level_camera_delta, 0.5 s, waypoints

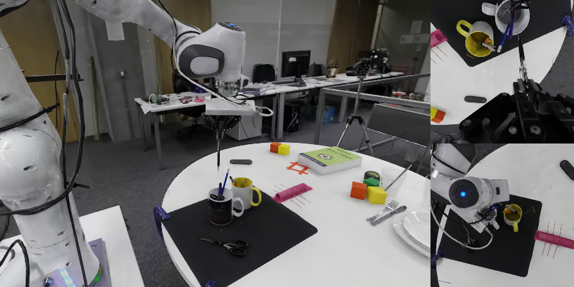R 7 272 764, -10 95 31, -99 -7 -10, 11. Camera 576, -1 37 93, 100 3 0

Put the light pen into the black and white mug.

R482601477504501498489
